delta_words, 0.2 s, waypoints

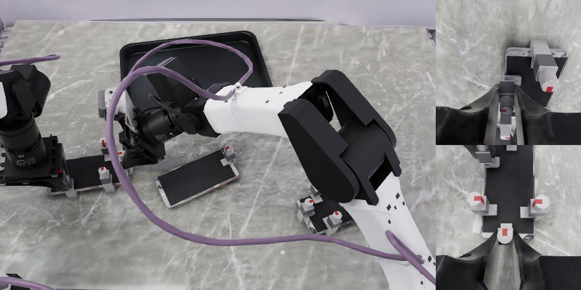R -181 665 425, -86 48 -18, -20 0 98, 16. L -293 660 373, -14 99 -3, -20 0 98, 17. Camera 711, 0 82 57, 100 0 0

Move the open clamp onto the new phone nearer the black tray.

R right 2 down 3 away 3 cw 1 close 16 L left 1 up 1 away 1 tipleft 1 close 17
